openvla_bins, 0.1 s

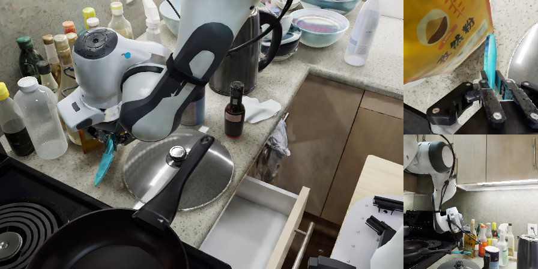R -215 23 889, -13 50 86, 98 21 3, 19. Camera 669, 0 -74 -68

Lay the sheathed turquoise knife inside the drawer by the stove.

139 121 121 126 131 130 0
